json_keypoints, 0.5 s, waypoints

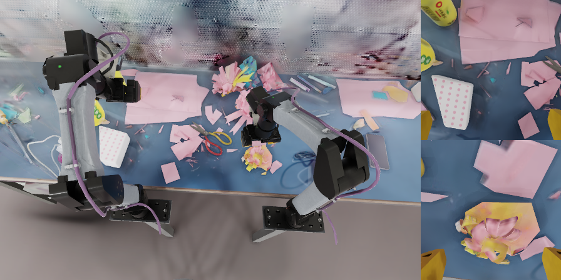R 251 -138 93, 2 1 -100, 19 -98 -1, 74. L 275 316 308, 48 0 -88, 2 -100 2, 93. Camera -158 22 876, 46 2 -89, 6 -100 1
{"right": {"points": [248.8, -139.7, 213.0, 241.9, -92.2, 93.4, 260.1, -184.3, 92.6]}, "left": {"points": [218.1, 316.8, 413.8, 276.2, 259.8, 309.1, 274.1, 372.7, 307.4]}}

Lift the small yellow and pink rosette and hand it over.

{"right": {"points": [252.7, -139.8, 164.7, 247.4, -90.9, 45.9, 265.4, -181.9, 43.8]}}
